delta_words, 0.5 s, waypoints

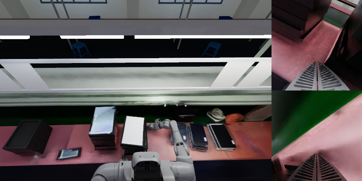R 136 1377 597, -58 79 19, 70 61 -37, 0. L -116 1371 296, -16 63 76, 87 -28 41, 0. Camera 1399, 1 75 66, 100 -1 0

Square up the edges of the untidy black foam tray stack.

R right 4 near 16 tipnear 1 cw 3 tipleft 1 L right 17 away 23 cw 2
